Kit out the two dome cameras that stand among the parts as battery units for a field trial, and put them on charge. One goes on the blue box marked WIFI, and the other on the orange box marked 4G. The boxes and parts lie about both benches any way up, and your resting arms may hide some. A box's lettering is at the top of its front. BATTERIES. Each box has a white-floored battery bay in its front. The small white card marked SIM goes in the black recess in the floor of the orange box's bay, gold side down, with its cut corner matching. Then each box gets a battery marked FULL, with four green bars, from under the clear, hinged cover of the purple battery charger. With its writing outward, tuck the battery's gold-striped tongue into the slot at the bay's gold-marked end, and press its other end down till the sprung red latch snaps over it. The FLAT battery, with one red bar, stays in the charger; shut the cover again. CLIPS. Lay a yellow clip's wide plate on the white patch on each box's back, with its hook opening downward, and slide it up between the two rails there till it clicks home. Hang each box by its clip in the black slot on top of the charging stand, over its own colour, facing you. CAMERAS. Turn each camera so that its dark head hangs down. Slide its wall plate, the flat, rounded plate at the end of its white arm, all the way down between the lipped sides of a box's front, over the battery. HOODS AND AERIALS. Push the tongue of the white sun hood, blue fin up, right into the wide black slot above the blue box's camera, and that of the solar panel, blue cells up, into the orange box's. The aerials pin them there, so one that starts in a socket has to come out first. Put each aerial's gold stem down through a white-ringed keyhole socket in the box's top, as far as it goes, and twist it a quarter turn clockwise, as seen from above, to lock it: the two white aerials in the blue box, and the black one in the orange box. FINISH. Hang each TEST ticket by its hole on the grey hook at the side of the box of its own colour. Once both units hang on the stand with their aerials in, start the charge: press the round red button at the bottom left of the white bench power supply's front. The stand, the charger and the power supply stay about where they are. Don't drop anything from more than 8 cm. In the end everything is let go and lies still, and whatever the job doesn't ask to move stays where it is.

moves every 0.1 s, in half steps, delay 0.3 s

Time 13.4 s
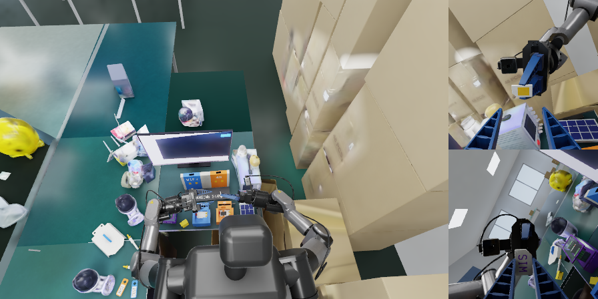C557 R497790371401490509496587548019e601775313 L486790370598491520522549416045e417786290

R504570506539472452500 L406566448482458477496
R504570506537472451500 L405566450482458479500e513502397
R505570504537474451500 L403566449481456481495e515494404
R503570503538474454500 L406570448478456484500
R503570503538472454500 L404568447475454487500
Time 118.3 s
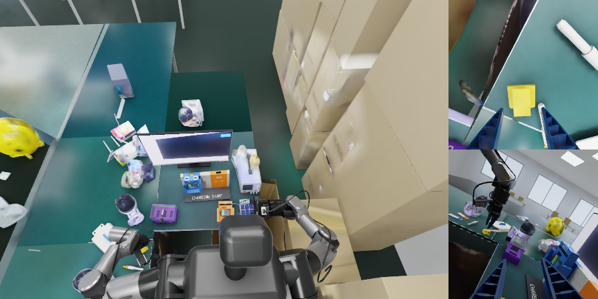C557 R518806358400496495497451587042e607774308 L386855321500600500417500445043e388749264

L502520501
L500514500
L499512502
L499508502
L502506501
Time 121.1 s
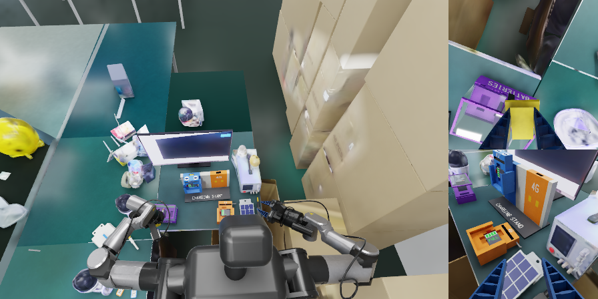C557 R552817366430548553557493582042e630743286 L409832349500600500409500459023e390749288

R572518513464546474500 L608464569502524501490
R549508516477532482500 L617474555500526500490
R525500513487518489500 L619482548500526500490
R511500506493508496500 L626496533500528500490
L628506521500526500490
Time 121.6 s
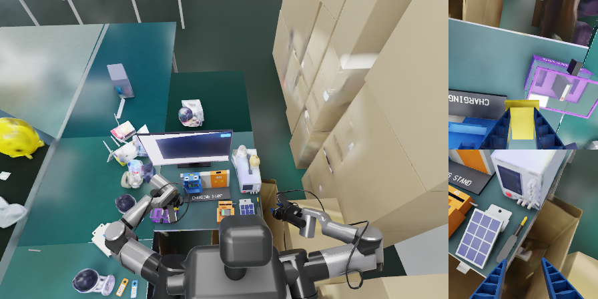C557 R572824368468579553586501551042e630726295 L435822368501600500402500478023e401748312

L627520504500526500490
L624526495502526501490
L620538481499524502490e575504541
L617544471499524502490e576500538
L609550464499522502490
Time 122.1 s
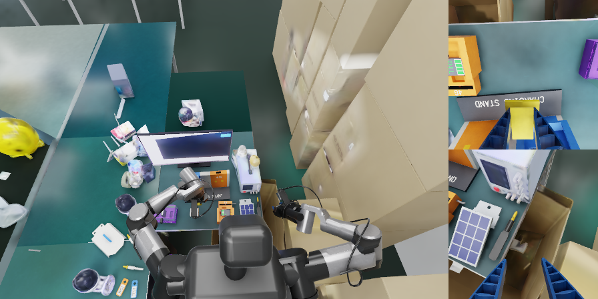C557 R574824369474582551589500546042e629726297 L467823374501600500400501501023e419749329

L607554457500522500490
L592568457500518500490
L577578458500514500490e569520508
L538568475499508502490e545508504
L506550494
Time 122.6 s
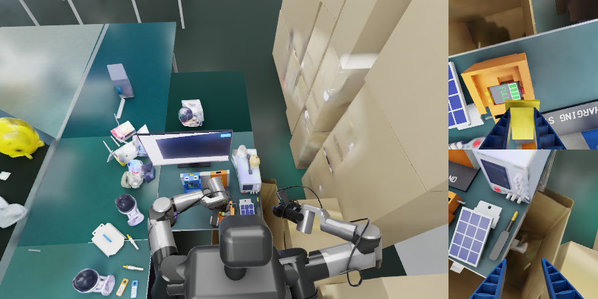C557 R574824369474582551589500546042e629726297 L496836365500600500402500521023e438754336

L497526503
L501510498
hold
hold
hold
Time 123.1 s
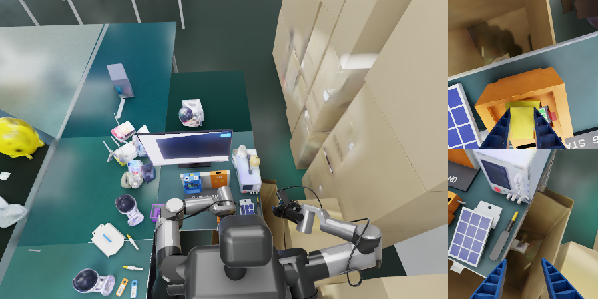C557 R574824369474582551589500546042e629726297 L503849361500600500403500525023e447757336

L499502502
L499506502
L499508502
L499510502498498499490
L499510504e504486506
L499510502e504484508
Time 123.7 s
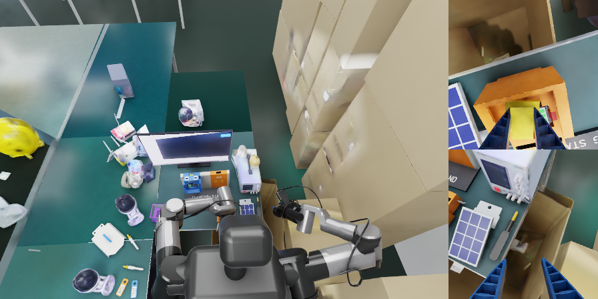C557 R574824369474582551589500546042e629726297 L503849362500600500403500525023e447758336

L494506504
L497506501
L500506500
L501506498
L499506497
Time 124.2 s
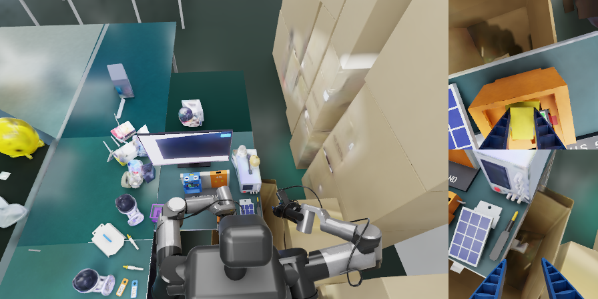C557 R574824369474582551589500546042e629726297 L503852362500600499403500525023e448756336

L498506499
L498508499
L500500500
hold
L500498500
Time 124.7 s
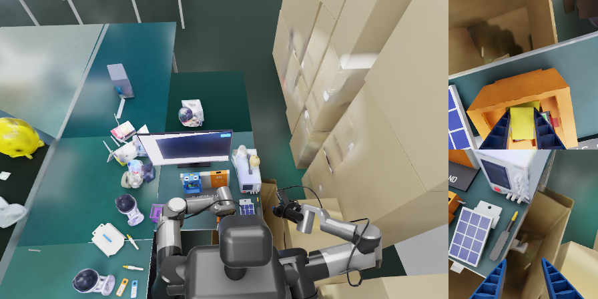C557 R574824369474582551589500546042e629726297 L503852362500600499403500525023e448757336

L498496499
hold
hold
L498498499500500500514
L498498499500500500514
L500498500500500500511
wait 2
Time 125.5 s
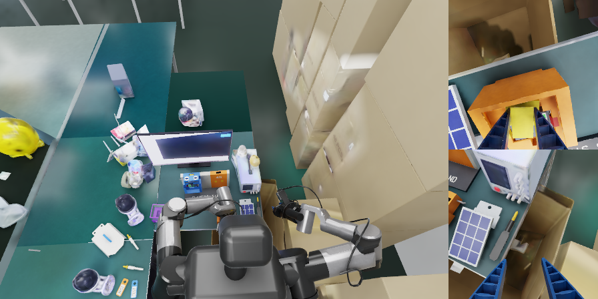C557 R574824369474582551589500546042e629726297 L503852362500600499403501525030e448757336

hold
L500470500
L500438500
L489434494501480498505
L475446479501462496505
L463472467499446497510e446472497
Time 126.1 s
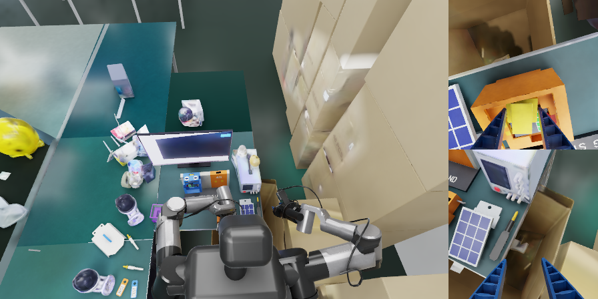C557 R574824369474582551589500546042e629726297 L503848362500600499403500525036e446755337

L457490463499436496508e446480493
L452500465499434497512
L452502467497434497509
L455500470497432497512
L456500473497432497509
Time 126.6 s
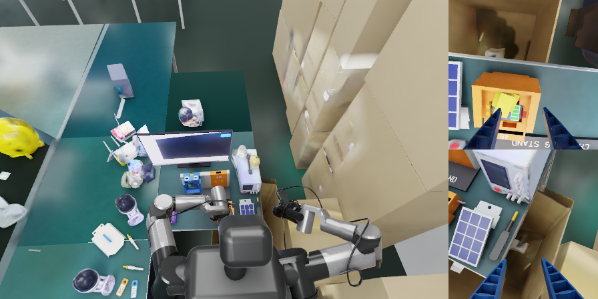C557 R574824369474582551589500546042e629726297 L495839355503600500402503479049e435748336

L459500478499432497512
L459500482499432497508e456492479
L460500487499432497512e460490481
L459500489499432497509
L462500494497432497512
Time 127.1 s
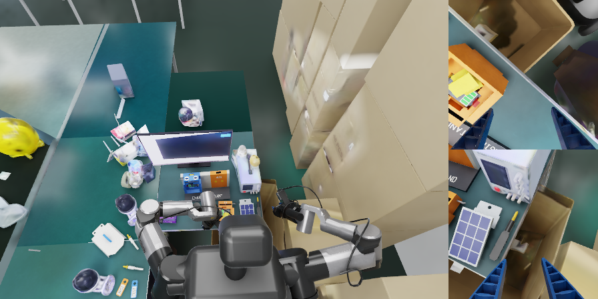C557 R574824369474582551589500546042e629726297 L484838349506600501435504424068e422749331

L465500499497432497508
R472498497494508498500 L465500503499432497512
R445494495486516498500 L467500504499432497509
R397488493479522499500 L467500510499432497511
R377490495475530498500 L468500515499432497507
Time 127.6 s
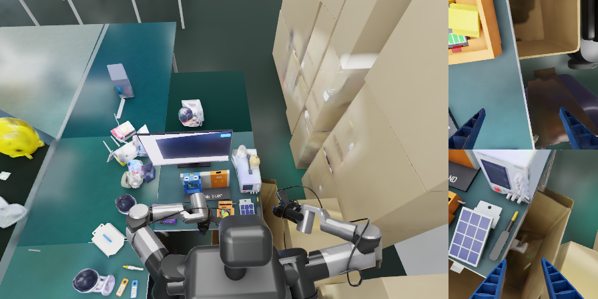C557 R574824369475583550590500544042e628728299 L474838347507600503495503400087e413748325

R358496495475530500500 L467500518501430498505
R362504497475530500500 L468500521501430498500
R367516494473530499500 L468500525501432498500
R370526491473530499500 L469498530501432498500
R377538491473530498500e357562558 L472498535501432498500e496494499
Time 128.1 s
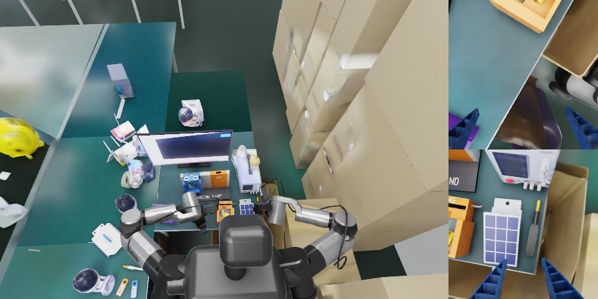C557 R549825365489593535598504518042e615746318 L467838350507600507556502417100e408748320

R381544490473530498500e356552541 L472500539501430498500e499496502
R384552489472532497500 L473500544503432499500
R389556491474530496500 L475500544503432499500
R421544491482522496500 L485500533501450498500
R449530494488514498500 L491500522501470498500
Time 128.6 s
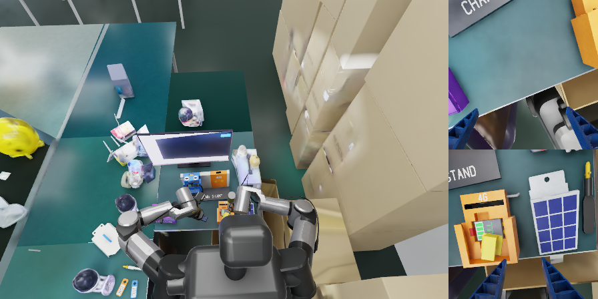C557 R518835363498599512599504489042e582762335 L459837359503599510595501469100e406748319

R479514499494506500500 L497502509500486500500
R494504500
hold
hold
hold
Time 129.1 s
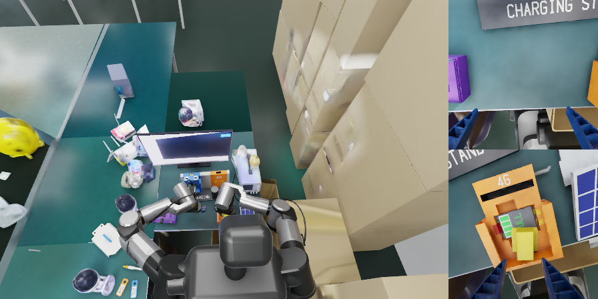C557 R503843361500600500597500475042e561766336 L456837365500599512600500501100e407749319

R503516499
R505532497500502500500
R508538496
R502532494
R501524496
R501520496
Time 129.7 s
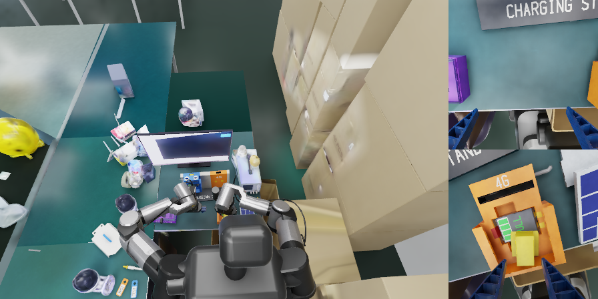C557 R504846362500600500597500474042e561767336 L456837365500599512600500501100e407749320

R501516498
R501514496
R501512498
R501510498
R501506498498500499466
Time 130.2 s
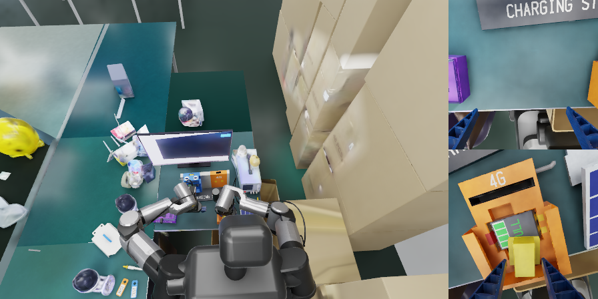C557 R504851361500600500597500474042e560769334 L456837365500599512600500501100e407749320

R501504496498500499466
R499502497500500500479
R499500497500500500486
R499500497500500500486
R501500498500500500486
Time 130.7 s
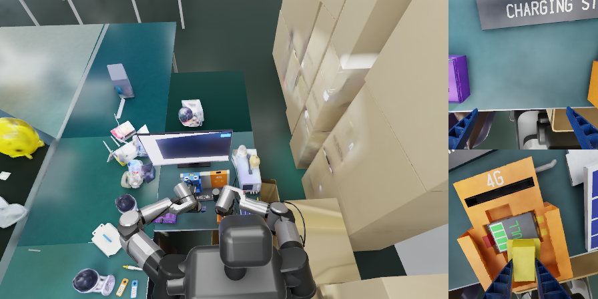C557 R504853361500600499597500474023e560769334 L456837365500599512600500501100e407749320

hold
hold
hold
hold
R502472501
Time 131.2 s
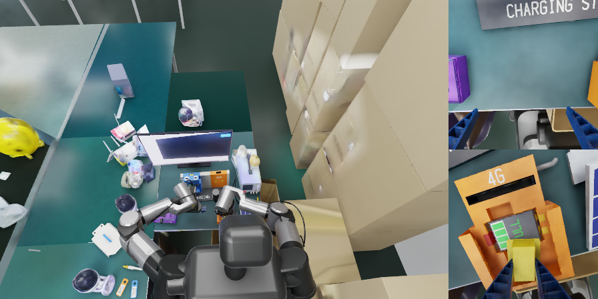C557 R504852361500600499597500474023e561769334 L456837365500599512600500501100e408749320

R502442501
R508416532511490510490 L516482516503500499500
R520406561521480520490 L532466532
R545412576530470529490 L565450551505500497500
R559420576539462536490 L587446560505500497500
R584428551539460536490 L608468557504500495500
R594430527539460536490 L612490550
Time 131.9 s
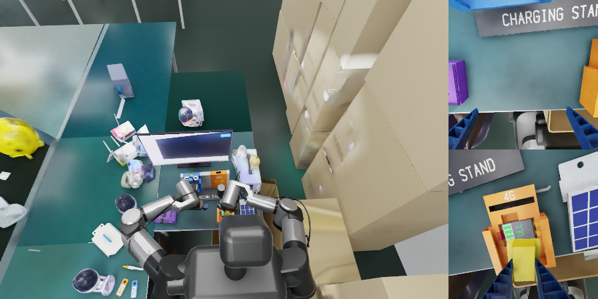C557 R507836368490599508598511485023e573763335 L460833369499599513600500501100e411749323

R604432496537462535490 L612526531
R613434476535466535490 L608550519
R615442458532470530490e623418357 L597576500497502501500
R600460453524476523490e582424380 L588584495495502503500
R573476463514486515490 L549554493
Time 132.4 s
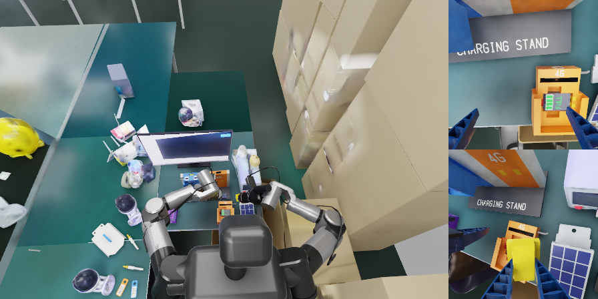C557 R526816376450581530586541532023e612754319 L487831381501599515600498502100e433751335

R554482476511494510490 L525530495
R547486480510494508490 L519528500
R526494485503496505490 L517522493
R513500500 L506508496
hold
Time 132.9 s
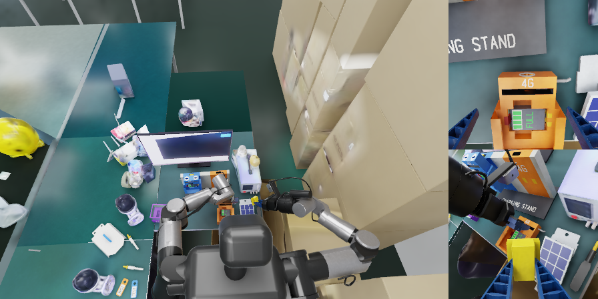C557 R545806367431565532570546556023e629739295 L502845381500599513600500501100e450758336

hold
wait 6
L499524504
L498546506
L497554501
L499548502
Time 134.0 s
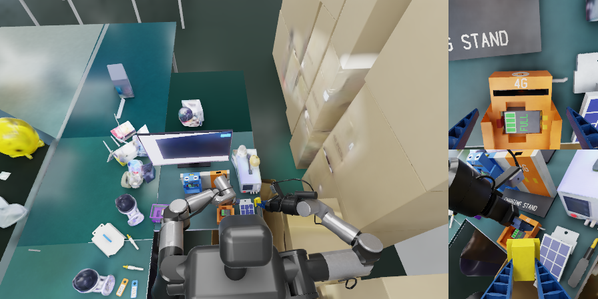C557 R547806366430564532569546556023e630737292 L503848381501599513600499501100e453760335

L499538502
L500530500
L502520501
L502516501
L502512501
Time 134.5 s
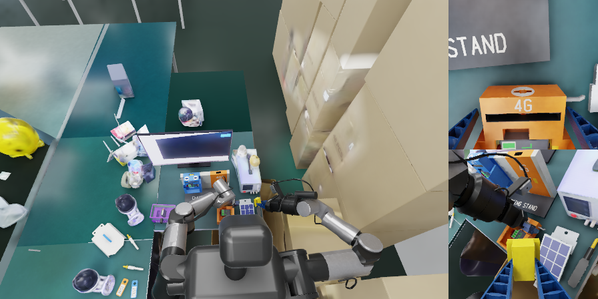C557 R547806366430564532569546556023e630737292 L503859382501599513600499501100e458764333

L501508498
L503504497497500501466
L503502497497500501466e510506495
L504498499500500500479
L504500499500500500483
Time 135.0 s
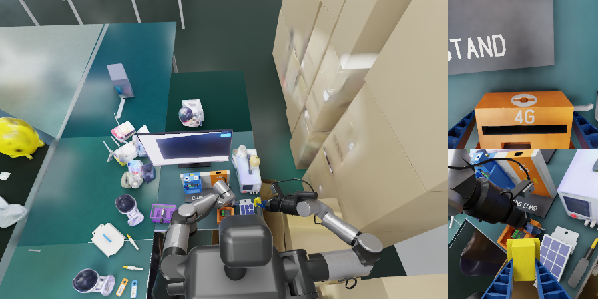C557 R547806366430564532569546556023e630737292 L502862382500599513600500501094e460765332

L505498497500500500483
L502498501500500500483
hold
hold
hold
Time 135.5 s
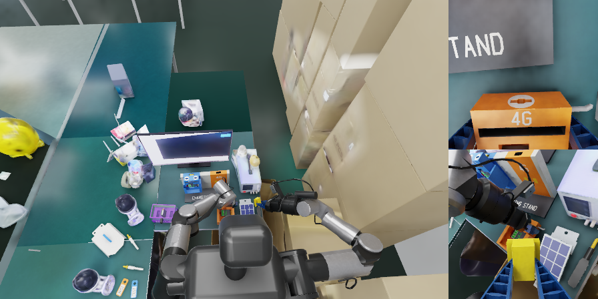C557 R547806366430564532569546556023e630737292 L503862382500599512600500501084e462766332

hold
L501472498
L501446498
L498416506505506485490
L497400503509510472490
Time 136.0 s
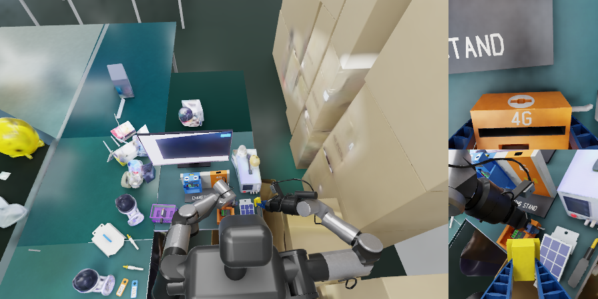C557 R547806366430564532569546556023e630737292 L503861382499599512600500501084e459766332

L487402500512512456490
L489412494514514444490
L483414494515514442490e369524430
L485414493515514442490e395528421
R476496496498496512490 L487412494514514439490
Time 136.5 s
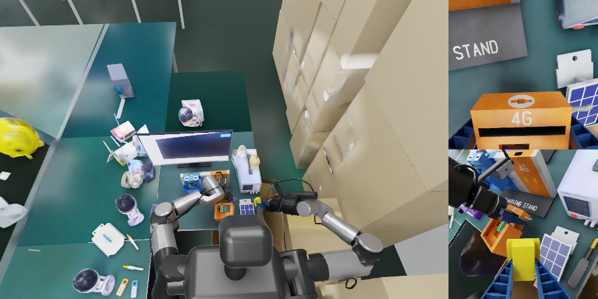C557 R547806366430564532569546556023e630738292 L503840382525595518597476492084e436762331

R452490493494492525490 L482412496514514439490
R421484491487488540490 L484410499514512439490
R400478490486484550490 L483412501513510441490
R389474491486482556490 L482412498513512441490
R390476489484482556490e418628524 L486410498512514439490
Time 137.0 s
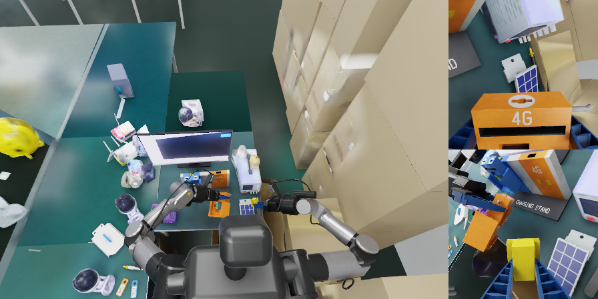C557 R540805364421556527560556557023e628746293 L500817379573565520568433470084e413767314

R390476489482482555490e403618527 L485410499512514439490
R391472492483482558490 L485408499514514439490
R420482495489488541490 L489432501509508454490
R447492495492492525490 L494454504506504470490
R477496499496496511490 L497476501502502486490
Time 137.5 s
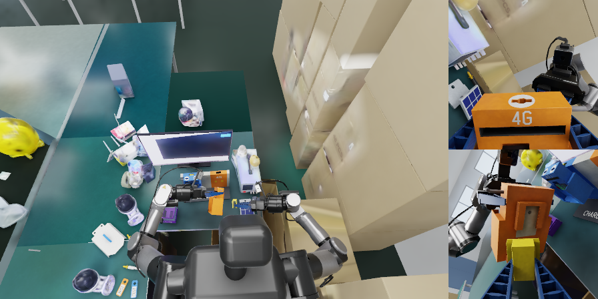C557 R513798361401514506515583554023e611775299 L497794378598516512520414453084e415776307

R492500499 L499488502
L499494502
L499496502
L499496502
L502496501
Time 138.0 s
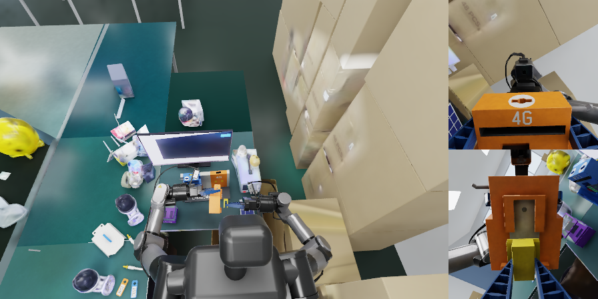C557 R504796360400498501499587550023e600783302 L495787378600498509503413450084e420778309

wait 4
R492502497
R487502496496500499490
R481504494
R481504494497498501490
R485502499
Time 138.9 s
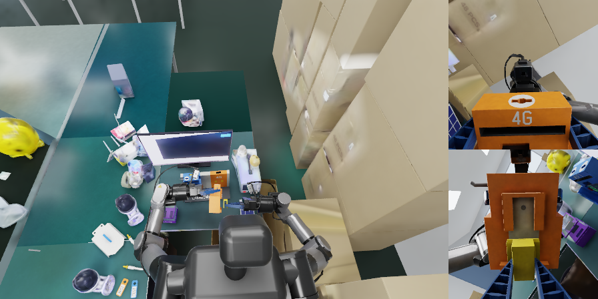C557 R503796360400498501499587549023e599783302 L496786378600497510502413450084e420778309

R491500503
R496496507
R497496509
R497498508
R499500504
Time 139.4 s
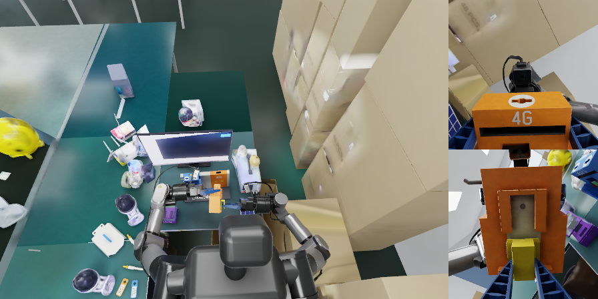C557 R500796359400497500497588548024e598784303 L496786378600497510502413450084e420778309

hold
hold
R499502504499502497490
R499502504
R501500503
R501502504499502497490
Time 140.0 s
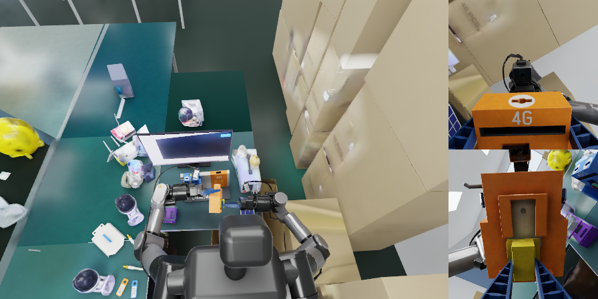C557 R499796361400497500498588548024e598783304 L496786378600497510502413450084e420778309

R500500506
R502498507
R501496511
R500494513500504500490
R502492513
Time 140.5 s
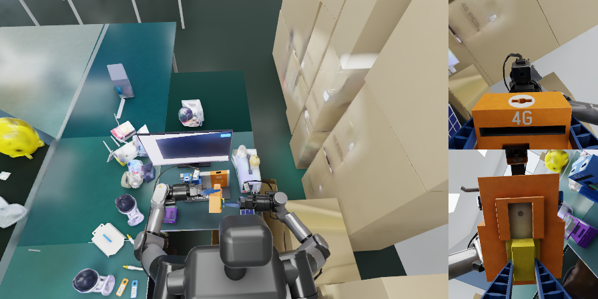C557 R499796361400499501499588547024e598783304 L496786378599497510502413450084e420778309

R501492515499506502490
R502494513 L501502496
R502494513 L501502496
R503494511 L500504494
R503496511 L500504494
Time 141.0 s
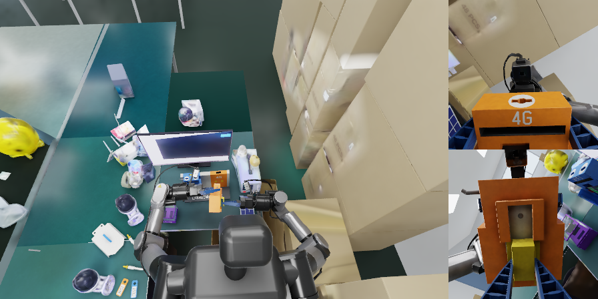C557 R499795363400498502500588547024e598783305 L495786378599497510503414450084e420778309

R503496511 L500504494
R503496511 L500504494
R501498509 L501504496
R502498507 L501502496
R502496513 L501502496
R503492518501506503490 L501502496
R503490524501506503490 L501502496
R503490522 L501504496
R503492518
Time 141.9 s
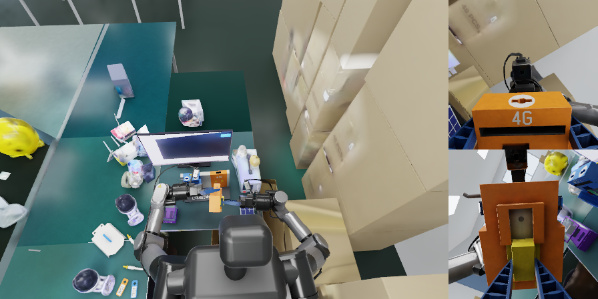C557 R499794364400498503499588547024e598783305 L495786378599497510503414450084e420778309

R503492518
R503492518
R503492518
R501490521
R503490522
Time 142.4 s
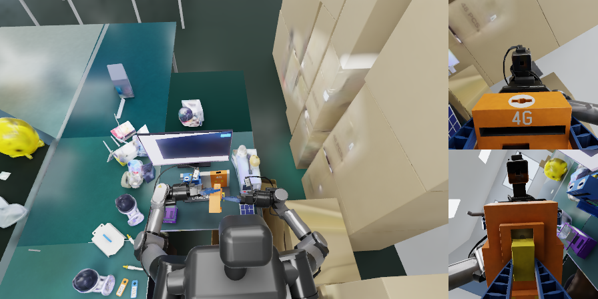C557 R499792368400497505500588548023e597782307 L496786378599497510502413450084e420778309

R503490522
R503490522
R503488522
R503488524 L499502496
R503490522 L500504494
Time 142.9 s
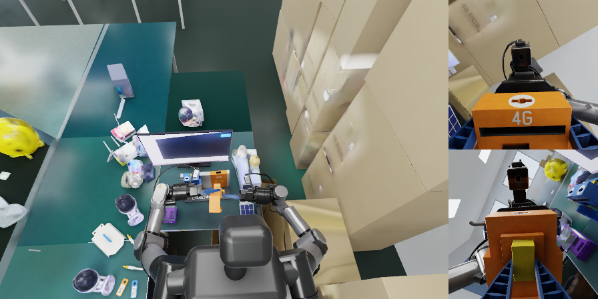C557 R499790371400497504499588547023e596781310 L495786378599497510502413450084e420778309

R504492520 L503506492
R504498512 L503508491
R503502503 L504508489
R503506497 L504508489
R503508491 L503506491
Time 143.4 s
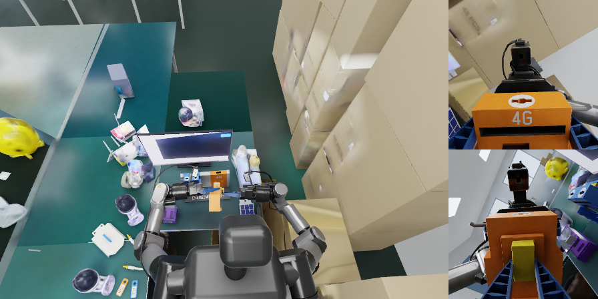C557 R499789373400497503499588548023e595781312 L495785379599496511503414450084e420778310

R502510486 L503504492
R501512484 L501502496
R500510487
R499506491
R500506494
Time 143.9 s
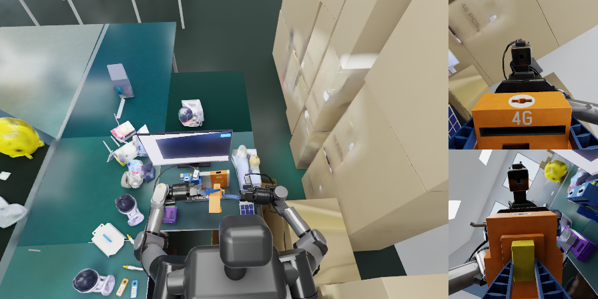C557 R499791371400496506499588547023e596782309 L495786378599497510502413450084e420778309

R500506494
R500506494
R500506494
R500506494
R500504494
R500504494499498497520
R500504494499498497520
R499502497500498500514
L499504497
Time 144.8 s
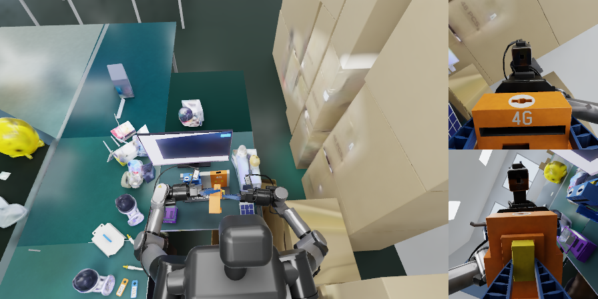C557 R499791370400497506500588548025e596782308 L496786378600497509502413450084e420778309

R499496504 L499504497
R499494502 L501504498
R499496502 L501504498
hold
hold
